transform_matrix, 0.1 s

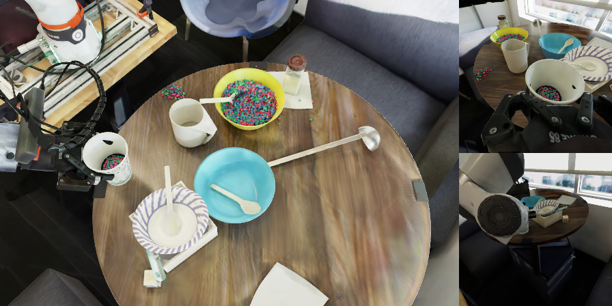R 487 -202 105, 55 66 -51, 76 -65 -1, 78. Camera 890 -287 786, -30 34 -89, 75 67 0
matrix: 0.332 0.764 0.553 0.487 0.381 -0.645 0.662 -0.202 0.863 -0.010 -0.505 0.105; gripper: 0.078

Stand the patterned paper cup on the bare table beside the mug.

matrix: 0.327 0.763 0.559 0.491 0.381 -0.647 0.660 -0.204 0.865 -0.003 -0.502 0.104
